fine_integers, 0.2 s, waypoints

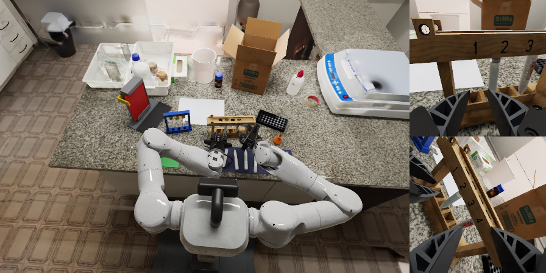R 497 -136 137, 84 38 -40, 53 -38 76, 40. L 514 -17 64, 96 -9 -28, -9 -100 1, 35. Camera -166 30 1079, 54 3 -84, 8 -100 1
49738,-13610,13697,18399,15451,15173,3986,51364,-1693,6367,24576,-976,18479,3539

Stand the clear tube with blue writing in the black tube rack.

49786,-13396,14239,17872,16054,14734,3970,51891,-4178,6237,24391,-1490,18653,3580
